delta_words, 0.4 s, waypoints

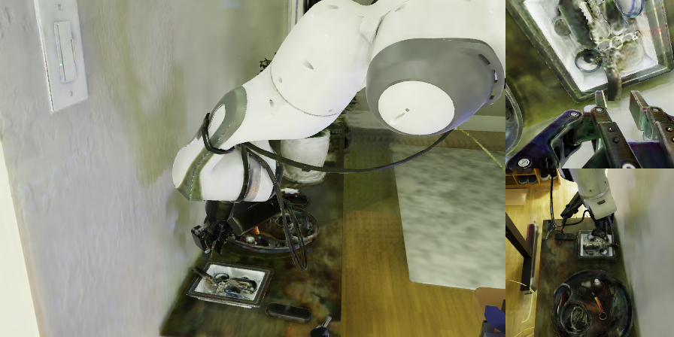R -87 528 885, -22 95 20, -65 1 -76, 29. Camera 622, 0 36 93, 100 0 0

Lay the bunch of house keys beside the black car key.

R left 20 down 9 away 8 ccw 6 open 1
